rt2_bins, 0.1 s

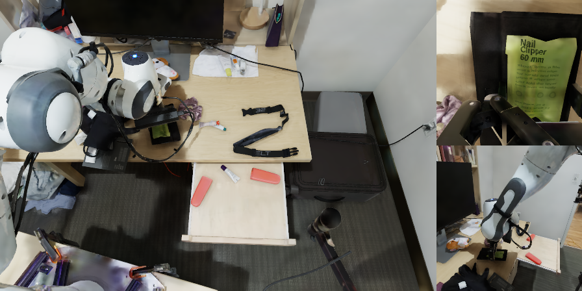R 598 22 26, -3 0 -100, -52 86 1, 67. Camera 136 -326 928, 43 11 -89, 25 -97 0

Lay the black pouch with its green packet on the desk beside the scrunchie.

0 128 128 126 128 128 128 175
